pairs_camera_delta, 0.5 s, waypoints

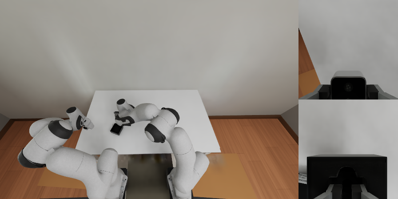R -220 197 1166, 2 64 77, 99 7 -9, 12. L -597 253 1123, -2 62 78, 94 28 -19, 42. Camera 1154, 2 -62 -78

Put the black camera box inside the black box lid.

R: position x=-70 y=+39 z=-27 rotation rx=-5.7 ry=+7.2 rz=+6.1 grip=+9 | L: position x=+0 y=+0 z=+0 grip=-3
